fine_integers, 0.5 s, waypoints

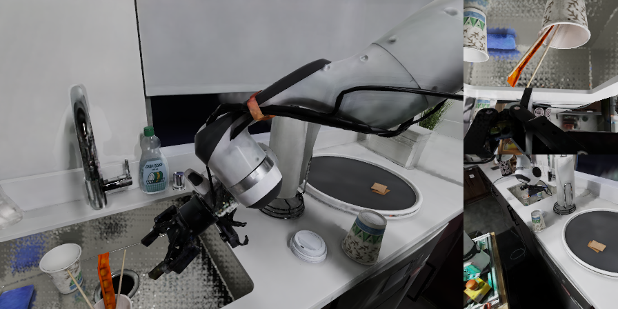R 509 573 60, -9 82 -57, -99 -11 0, 88. Camera 143 553 461, 83 -36 -42, -37 -93 5
50870,57282,5952,-17405,15612,9184,8772

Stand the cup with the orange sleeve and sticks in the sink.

done
